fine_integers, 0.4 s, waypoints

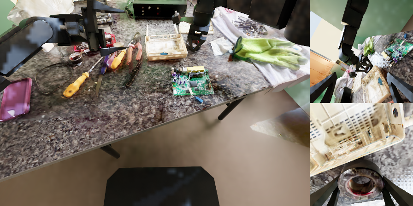R 722 -145 20, 0 0 -100, 95 -31 0, 64. L 591 113 164, -1 -100 0, -57 0 -82, 85. Base. Camera 220 27 392, 51 0 -86, -2 -100 -1
72198,-14525,1983,-25396,-18440,-25,6410,59149,11310,16357,5773,-18711,18757,8519,0,0,0

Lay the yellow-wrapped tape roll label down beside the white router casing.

72196,-14507,1942,-25396,-18440,-25,8117,59148,11307,16358,5752,-18695,18757,8572,0,0,-6
